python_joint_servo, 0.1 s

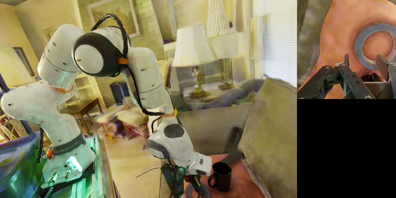R joints -41 59 12 -124 26 191 -54, 421 -255 181, 15 -1 -99, 13 99 1, 50. Camera 190 -641 801, 28 90 -33, 90 -37 -24
arm.servo_j([-0.714, 1.021, 0.207, -2.171, 0.459, 3.341, -0.951])
arm.gripper.move(0.050)

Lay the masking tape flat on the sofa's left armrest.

arm.servo_j([-0.696, 1.126, 0.195, -2.075, 0.450, 3.351, -0.945])
